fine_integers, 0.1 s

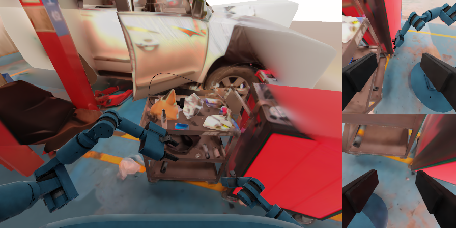R 462 -362 534, 47 2 -88, 3 -100 0, 58. L 426 -20 887, -3 -79 -61, -100 4 0, 69. Base. Camera 58 1 1398, 77 -1 -63, 0 -100 1
46184,-36153,53380,-30409,-499,-7523,5779,42596,-2023,88699,16338,-17061,8014,6889,0,0,0

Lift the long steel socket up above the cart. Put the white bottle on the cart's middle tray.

46183,-36163,53381,-30413,-511,-7524,5765,42615,-2042,88710,16338,-17062,8015,6645,848,541,0
